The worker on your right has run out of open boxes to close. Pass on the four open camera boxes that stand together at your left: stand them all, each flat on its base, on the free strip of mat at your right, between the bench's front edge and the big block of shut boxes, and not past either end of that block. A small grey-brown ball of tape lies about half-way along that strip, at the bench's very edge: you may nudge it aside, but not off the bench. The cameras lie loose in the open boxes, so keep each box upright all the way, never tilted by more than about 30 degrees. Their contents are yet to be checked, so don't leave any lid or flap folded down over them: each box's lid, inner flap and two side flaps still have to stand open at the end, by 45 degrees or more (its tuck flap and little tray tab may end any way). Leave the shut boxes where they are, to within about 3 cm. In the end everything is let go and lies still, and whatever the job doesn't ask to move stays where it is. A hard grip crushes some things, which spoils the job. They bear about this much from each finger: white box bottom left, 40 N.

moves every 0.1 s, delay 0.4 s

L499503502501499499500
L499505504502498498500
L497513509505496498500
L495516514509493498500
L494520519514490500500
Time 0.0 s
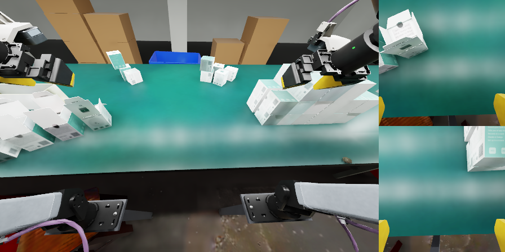C550 R589540325500589546600500500093 L411537320498587550600501503093

L492519525519488501500
L490518528522486503500
L489517532524485504500
L489516533526485506500
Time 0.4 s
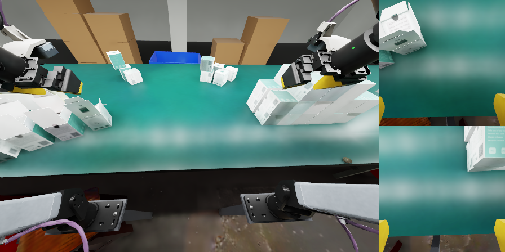C550 R589540325500589546600500500093 L410546321498588548600499506093

L488515533527485506500
L488513531528484507500
L487510531529484508500
L488509529530484509500
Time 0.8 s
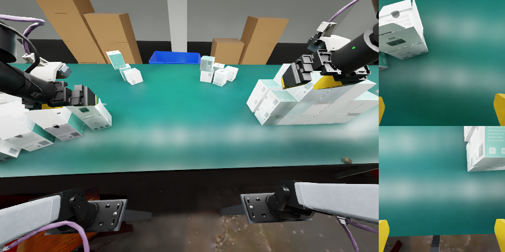C550 R589540325500589546600500500093 L409560324492582556599498517093

L488507527531483509500
L488504524531483509500
L488500522532483509500
L488498519530484509500
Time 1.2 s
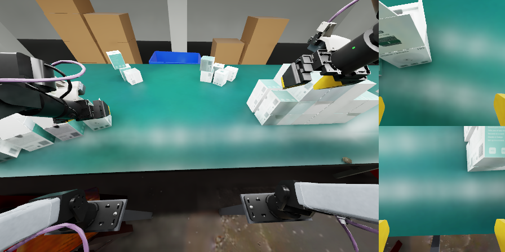C550 R589540325500589546600500500093 L408575329481573565596501527093

L489499516528484508500
L491496513527485508500
L492494510527485507500
L492492508526486507500
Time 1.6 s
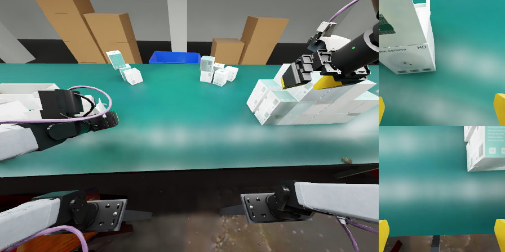C550 R589540325500589546600500500093 L407587331467559574592504538093

L491490506525486506500
L490488507525487506500
L489486507524488505500
L491481507521491503500
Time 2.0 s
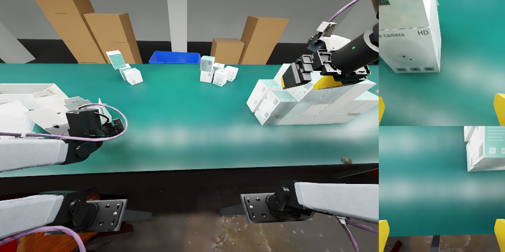C550 R589540325500589546600500500093 L407597332456547576588507547093

L490477508520493503500
L491478508517495502500
L490487506513495503500
L490490504510496503500
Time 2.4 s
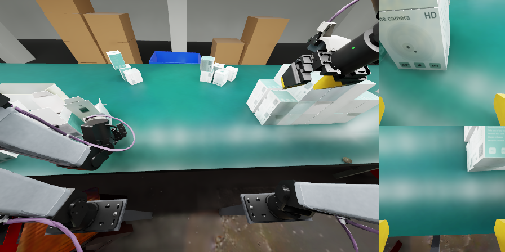C550 R589540325500589546600500500093 L405603332446537576583507555093

L490488503509496503500
L490487504508496502500
L490487505507497502500
L491491505505497502500
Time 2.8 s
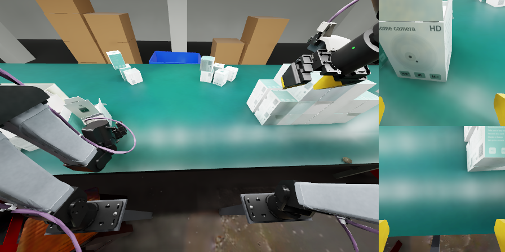C550 R589540325500589546600500500093 L404602334444528578582502558093

L494492505505498502500
L497491506505499502500
L498490506505500502500
L498489506505500502500
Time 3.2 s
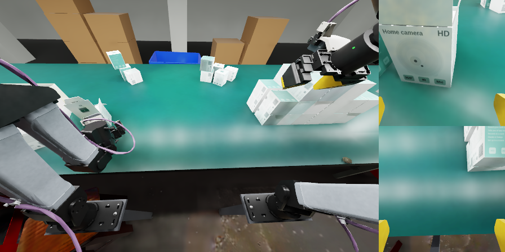C550 R589540325500589546600500500093 L401602334442525577580501560093

L498490506505499501500
L499492505504500501500
L499494504
L499496503
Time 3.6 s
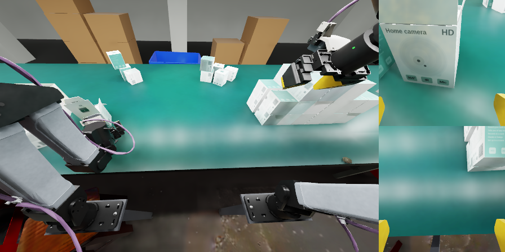C550 R589540325500589546600500500093 L400602334441524577580501560093

L500498502
hold
hold
hold
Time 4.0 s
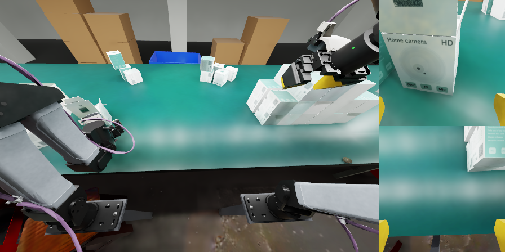C550 R589540325500589546600500500093 L400600335441521578580500560093

hold
L498501503
L495501506
L492502508
L490503507
L490505506
L490504506
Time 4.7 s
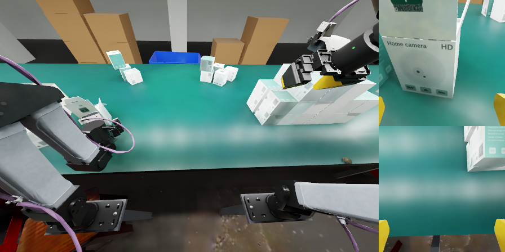C550 R589540325500589546600500500093 L400599336441520578580499561093

L490504507
L491504507
L491505507498502500500
L491506507497502499500
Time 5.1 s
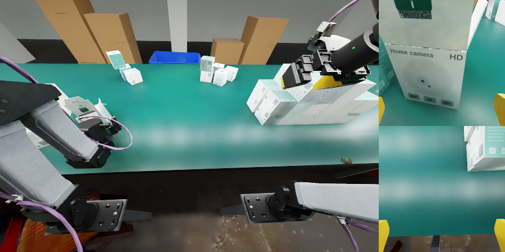C550 R589540325500589546600500500093 L396599338439519577578499562093

L491505507497502499500
L490505507497502499500
L490507506496502499500
L491509506496503499500
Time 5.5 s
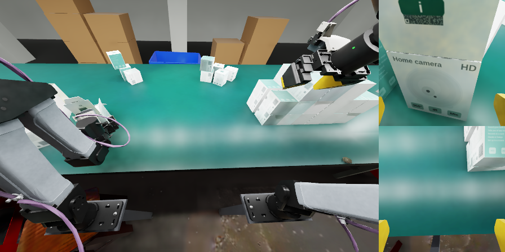C550 R589540325500589546600500500093 L392599340439519577578498563093

L491511506495503499500
L491512506495503499500
L491511507495503499500
L491511507495502499500
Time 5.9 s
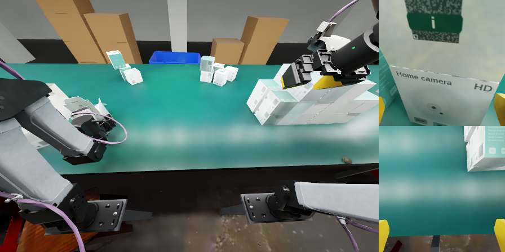C550 R589540325500589546600500500093 L387597342438517577578497563093

L495511510495506499500
L499511512495509499500
L501511510495509499500
L502511509495510499500
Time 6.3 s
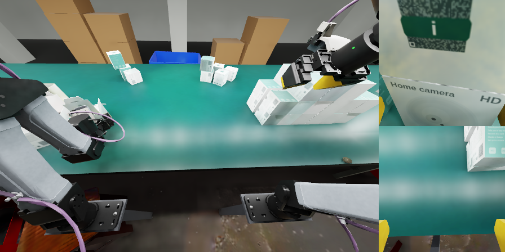C550 R589540325500589546600500500093 L385598345441517579579497561093

L504511509495511499500
L504510509495511499500
L503510509495511499500
L501510509495512499500
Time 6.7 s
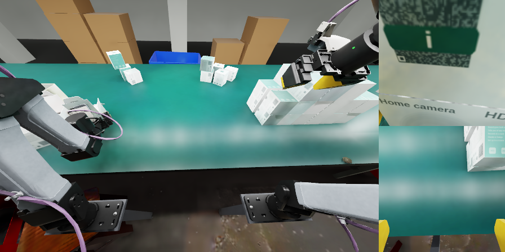C550 R589540325500589546600500500093 L383598348445517582582497557093

L501511507495510498500
L503511505495508498500
L506512503495506498500
L506511502496505498495
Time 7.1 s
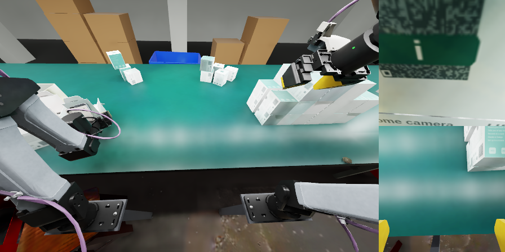C550 R589540325500589546600500500093 L382598350451517586587498550093

L504510501496503498495
L502510501496502498490
L502509501497502498490
L503507501497502499490
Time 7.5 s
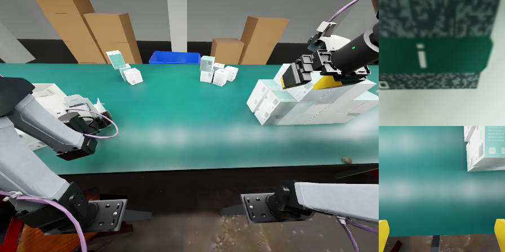C550 R589540325500589546600500500093 L382598351456518588589498545093

L503507500497501499490
L503507499497501499490
L502507499497501499491
L502507499497501499495
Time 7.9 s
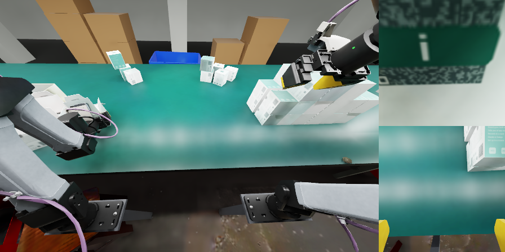C550 R589540325500589546600500500093 L382598351457519589590498544084

L502507499497501499495
L502507499498501499495
L501507498498500499505
L501507498
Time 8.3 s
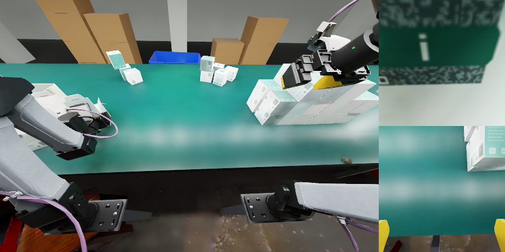C550 R589540325500589546600500500093 L382598352458519589590498543081

L501506498
L501506498
L501506498
L500506498
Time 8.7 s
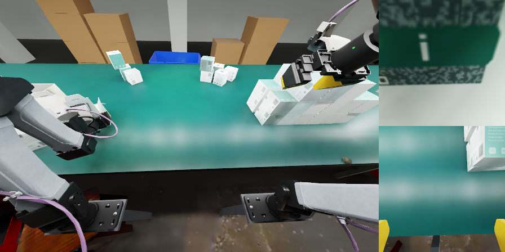C550 R589540325500589546600500500093 L382598352458519589590498543081

L500506498
L500506498
L500505498
L500505498
L501505498
L501505498
L500505498
L500505498
L500505498
L500505498
L502502498
L503498498
L508488499
L514479499
L523470501498500499500
L530463502500501500500
L533457504504501501500
L531450506507499502500
L528445508511498502500
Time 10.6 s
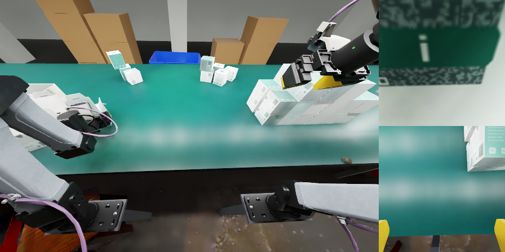C550 R589540325500589546600500500093 L384598352459523588591499542082

L527440512514497502500
L526436517517497501500
L527432521519497501500
L528429523520498500500
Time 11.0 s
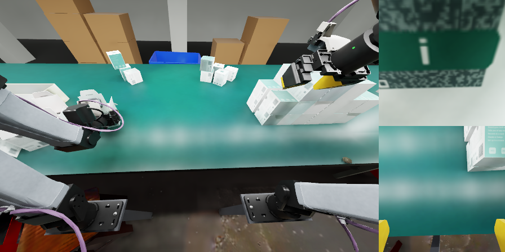C550 R589540325500589546600500500093 L398597353467534588594502534082

L515429520522496500500
L515427521524495499500
L504427518525493499500
L500427517526492498500
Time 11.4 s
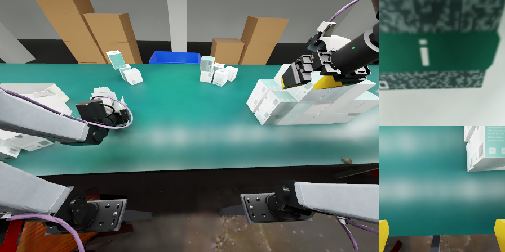C550 R589540325500589546600500500093 L411596355473539588596505527082

L495428516527492498500
L491428515527492498500
L491428515527492498500
L492428515527492498500
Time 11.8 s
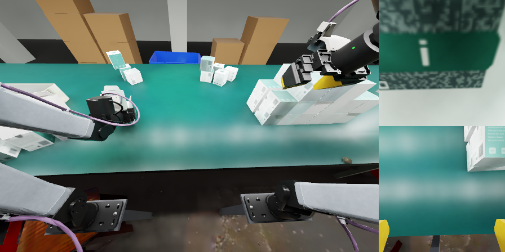C550 R589540325500589546600500500093 L418595356476542587597508523082

L507428519526495497500
L523435521523499498500
L537450521518503498500
L541465518513504498500
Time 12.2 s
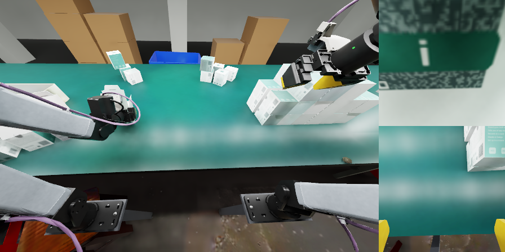C550 R589540325500589546600500500093 L418593357474541588597507525082

L539474515510504498500
L537481515508503498500
L538488515507503498500
L539493515506503498500
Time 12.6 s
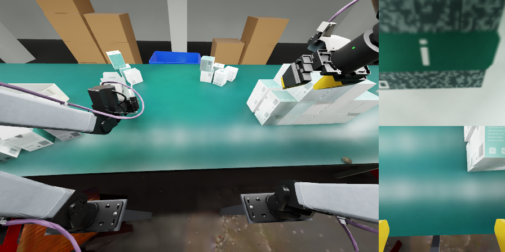C550 R589540325500589546600500500093 L426580362476529593597503524082

L541494515505503498500
L540492515506503498500
L541491515506503498500
L540492514506503498500
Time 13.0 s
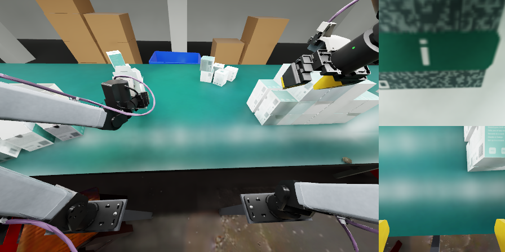C550 R589540325500589546600500500093 L440576366482526595598502518082

L541495513506503497500
L541497513505503497500
L542498512505503497500
L542499512505503497500
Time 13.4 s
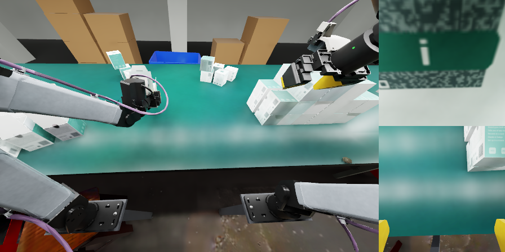C550 R589540325500589546600500500093 L454576369488526596599503512082

L542500512505503497500
L542502512505503497500
L541504511505503497500
L541506511505503497500
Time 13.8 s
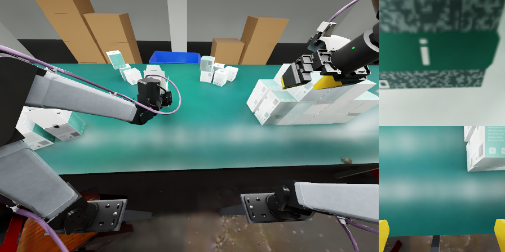C550 R589540325500589546600500500093 L468577372494526596600503506082

L541508510505503497500
L541509510504503497500
L538511510504502497500
L536513510504502496500
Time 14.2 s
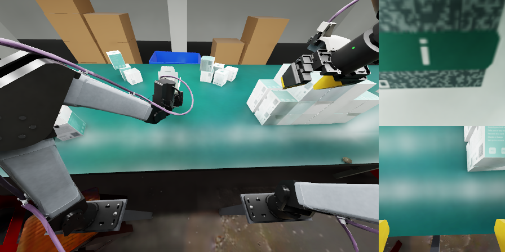C550 R589540325500589546600500500093 L482579374499525597600503500082

L531515509505501496500
L527517508504501497500
L521517507504500497500
L518515507505500496500
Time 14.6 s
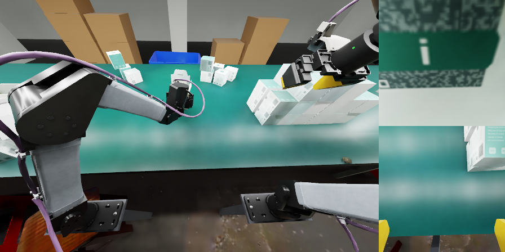C550 R589540325500589546600500500093 L496583376505525597600503495082

L514513507506499495500
L511512507506499495500
L508505506507499494500
L507501506508499493500
